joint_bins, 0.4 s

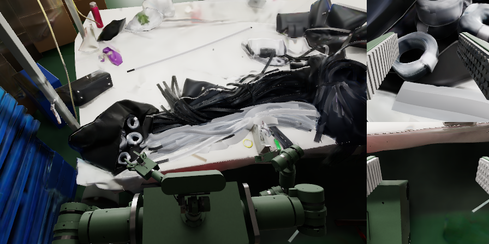R joints 123 -86 74 133 16 -146 -150, 318 -435 138, 29 1 -96, -2 -100 -2, 85. L joints -86 -103 160 -88 75 116 -87, 420 310 87, 64 64 -42, 68 -73 -9, 58. Camera -124 30 1277, 54 -3 -84, -7 -100 -1

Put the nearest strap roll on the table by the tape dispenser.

128 128 128 128 128 128 128 255 139 121 108 134 144 107 126 117
